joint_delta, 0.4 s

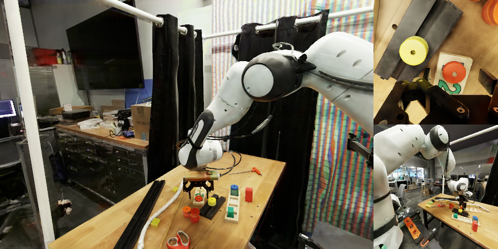R joints 4 48 -10 -101 12 148 30, 646 -63 24, 0 0 -100, 68 73 0, 74. Camera 108 480 561, 72 -65 -22, -68 -73 -5

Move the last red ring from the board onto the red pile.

R500497499501500491499501
